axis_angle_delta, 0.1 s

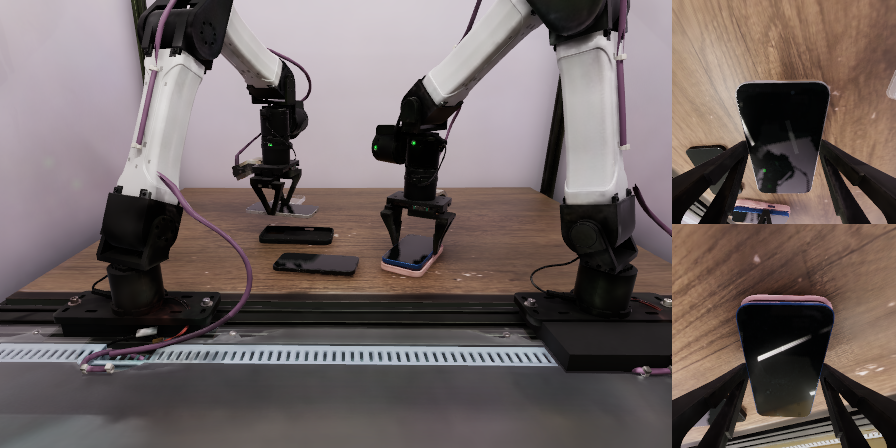R 223 -102 28, -1 2 -100, -47 -88 -1, 71. L 351 170 67, -1 0 -100, 97 -25 -1, 71. Camera -477 36 303, 95 1 -32, 1 -100 0

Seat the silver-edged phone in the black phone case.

right gripper: 6.0
left position: -1.4 -2.7 -0.2; rotation: 0.04 -0.09 1.00 7.4; gripper: 6.0
